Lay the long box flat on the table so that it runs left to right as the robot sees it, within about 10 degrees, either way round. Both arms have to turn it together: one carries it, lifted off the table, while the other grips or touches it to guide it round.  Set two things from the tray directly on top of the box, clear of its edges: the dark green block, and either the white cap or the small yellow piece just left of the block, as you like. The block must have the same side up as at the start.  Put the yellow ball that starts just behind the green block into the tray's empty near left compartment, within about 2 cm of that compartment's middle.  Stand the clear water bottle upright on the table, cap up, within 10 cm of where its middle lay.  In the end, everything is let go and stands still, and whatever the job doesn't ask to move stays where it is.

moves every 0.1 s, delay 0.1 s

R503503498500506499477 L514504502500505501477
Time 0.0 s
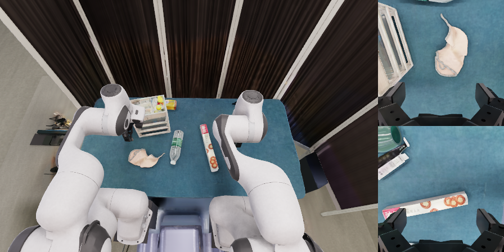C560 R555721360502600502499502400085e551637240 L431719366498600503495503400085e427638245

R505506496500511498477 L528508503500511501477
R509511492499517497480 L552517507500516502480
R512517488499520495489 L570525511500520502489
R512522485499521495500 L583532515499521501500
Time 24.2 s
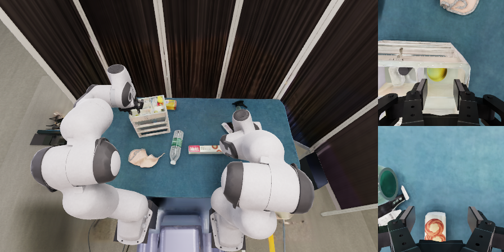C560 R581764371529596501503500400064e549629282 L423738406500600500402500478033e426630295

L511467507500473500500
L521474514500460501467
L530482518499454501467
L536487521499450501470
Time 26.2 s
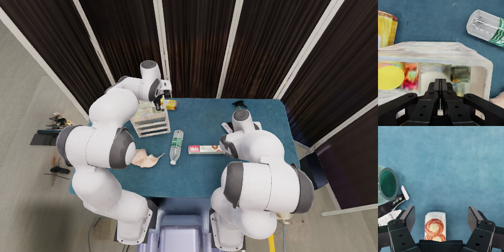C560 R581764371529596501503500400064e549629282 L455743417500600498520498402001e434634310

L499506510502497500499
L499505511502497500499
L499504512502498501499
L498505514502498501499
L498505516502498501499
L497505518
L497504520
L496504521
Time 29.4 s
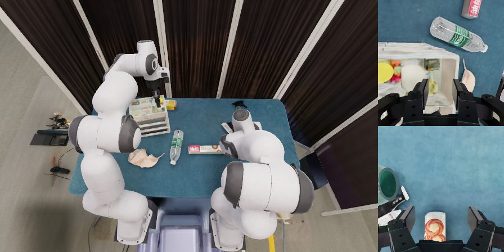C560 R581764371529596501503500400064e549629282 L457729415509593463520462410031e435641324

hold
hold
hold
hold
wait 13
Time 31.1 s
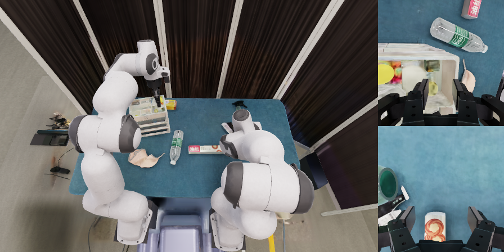C560 R581764371529596501503500400064e549629282 L457729415509593463520462410031e435641324

hold
hold
hold
hold
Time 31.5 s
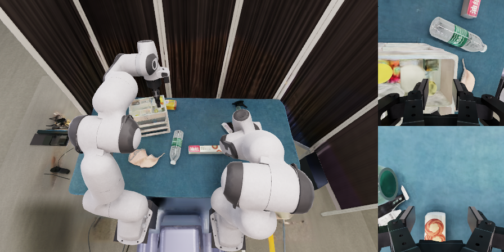C560 R581764371529596501503500400064e549629282 L457729415509592463520462410031e434640324

hold
L505511502
L510522502
L511527502502500501500
L511530503503500501500
L509527503504499501500
L507523502505499501500
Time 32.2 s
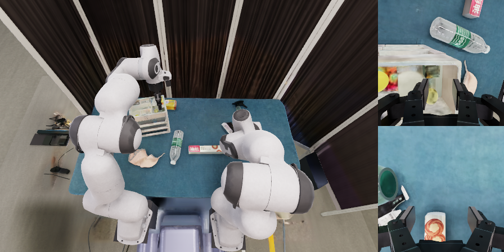C560 R581764371529596501503500400064e549629282 L459735414508593463520463409031e435641324

L505519503504499501500
L504515503503499501500
L503515503504499501500
L503518504506499501500
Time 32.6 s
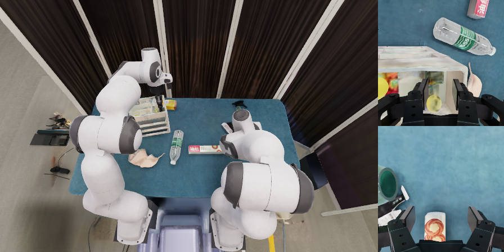C560 R581764371529596501503500400064e549629282 L459738414508594466520465409031e435640323

L503518505508499502500
L503519506510499503500
L503520505508499503500
L503520505506499502500
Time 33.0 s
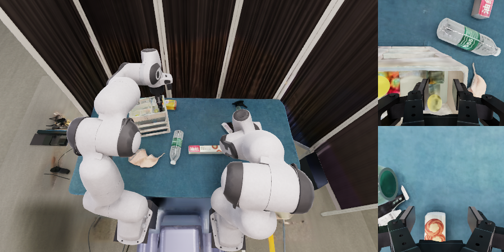C560 R581764371529596501503500400064e549629282 L459737414507595471520470407031e435639320

L503521505504499501500
L503521505
L503521505
L503521505
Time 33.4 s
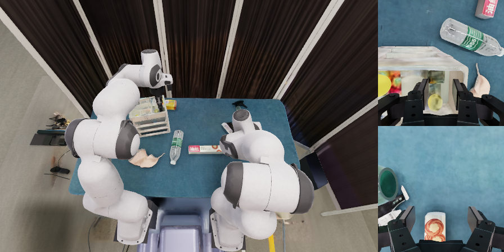C560 R581764371529596501503500400064e549629282 L459737414506596474520473406031e435638318

L503521505501499501469
L503521505501499501469
L503521505501499501472
L503516506501499501481
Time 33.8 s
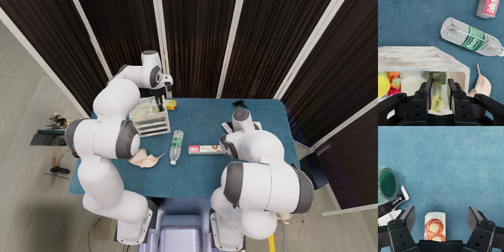C560 R581764371529596501503500400064e549629282 L459739414506597475520474406014e435638318

L503511504500499501490
L503508502
L503507502
L503507502
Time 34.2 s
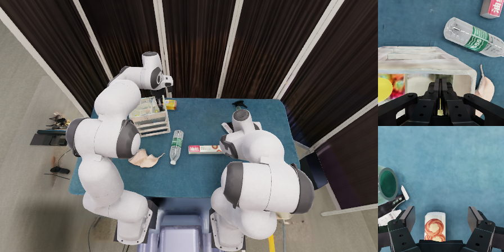C560 R581764371529596501503500400064e549629282 L459741415505597475521475406001e435638319

L503507502
L503507502
L503507502
L503507502
L503507502
L503507502
L502507502
L502506502
L502506502
L502506502
L502506502
L502506502
L502502502
L501497501
L501490501
L501483501
L498475500496500499499
L495467500492500498499
L492462500489500497530
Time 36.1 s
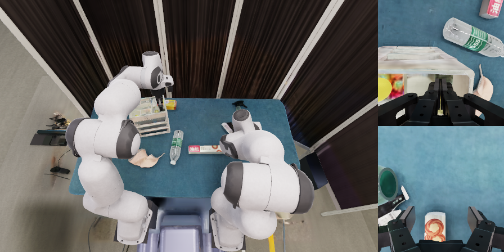C560 R581764371529596501503500400064e549629282 L459739414505596474521474406001e435638319

L490461503488500496530
L494471506491500496527
L499482508493500496519
L503490507495501496510
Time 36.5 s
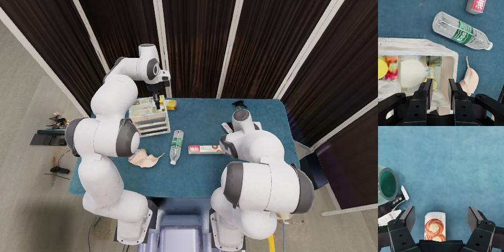C560 R581764371529596501503500400064e549629282 L456731413505594467522466409025e434638320

L505493505496501496500
L505493505497501496500
L505491504498501495500
L504491505498501496500
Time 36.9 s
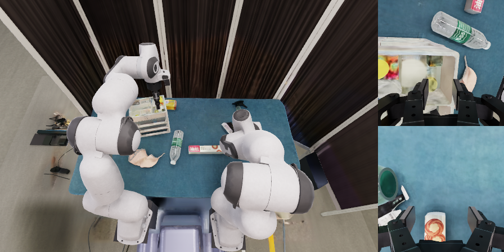C560 R581764371529596501503500400064e549629282 L456731413506593464522464409031e435639322

L502493504499501497500
L500496503
hold
hold
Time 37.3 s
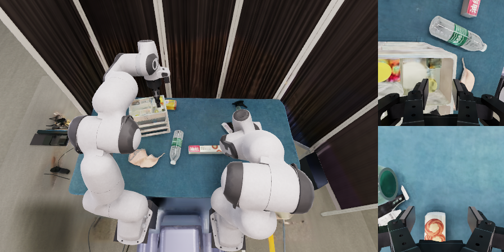C560 R581764371529596501503500400064e549629282 L457728415508593463520462410031e435640323

hold
hold
hold
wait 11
L499503502508500502469
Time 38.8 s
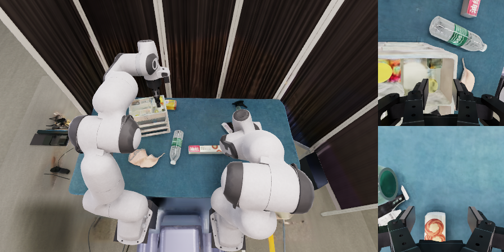C560 R581764371529596501503500400064e549629282 L457729415508593463520462410031e435640323

L498505506515500503469
L496510512524500505472
L493512514530500508481
L493515509528500508490
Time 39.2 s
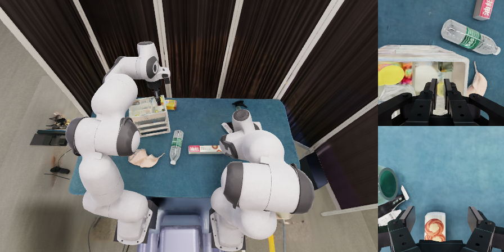C560 R581764371529596501503500400064e549629282 L457731419507597476520475405006e434638320

L494516503524499507500
L495519497515499505500
L496521496509499504500
L496520497506499503499
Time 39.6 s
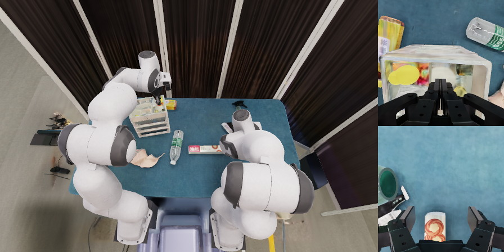C560 R581764371529596501503500400064e549629282 L456736421503600495521495402001e434635312

L497519500504499503499
L498516502504499503499
L499514503504499503499
L499513505504499503499
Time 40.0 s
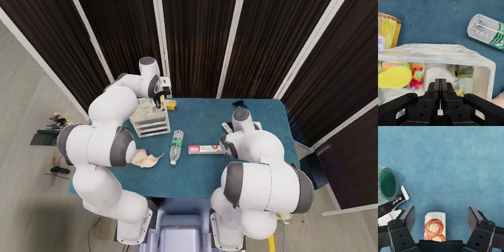C560 R581764371529596501503500400064e549629282 L455741419503600497521496402001e434634311

L500513505503499503499
L500510506503499503499
L500507507503499503499
L500505508503499503499
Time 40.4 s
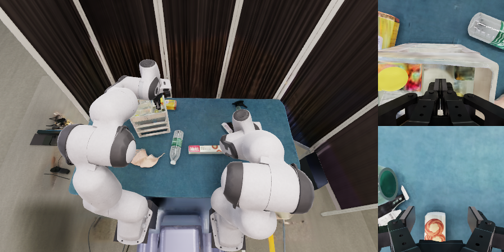C560 R581764371529596501503500400064e549629282 L455744418502600497521497402001e434634311

L499505509503499503499
L498505511503499502499
L498504511
L497504512
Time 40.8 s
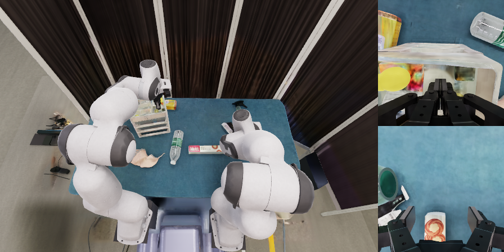C560 R581764371529596501503500400064e549629282 L455744419502600498521498402001e434635312

L495503513
L495503514
L494503515
L495503514
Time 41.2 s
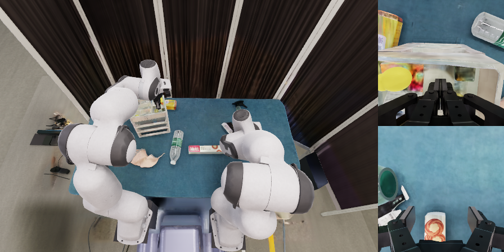C560 R581764371529596501503500400064e549629282 L455744420502600499521498402001e434635312

L495503513
L496495512
L496487511
L498480506497500501499
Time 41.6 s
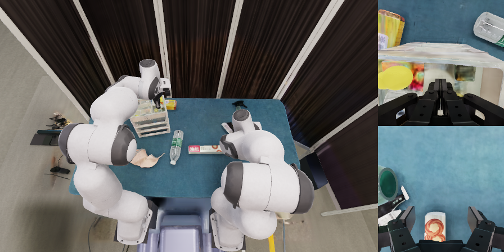C560 R581764371529596501503500400064e549629282 L454744421502600499522499402001e434635313

L500476500492500500499
L503468489483501498499
L507463482476500496499
L509466483476500494534
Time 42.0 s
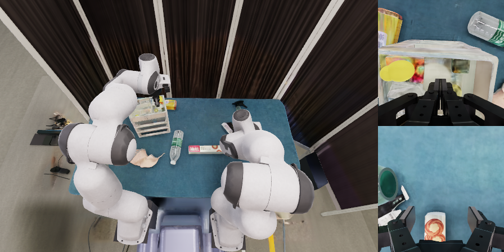C560 R581764371529596501503500400064e549629282 L454739420501600494522494403001e434635313

L510472488478501493534
L509484496485502494531
L507492500491502495523
L507497502495502496514
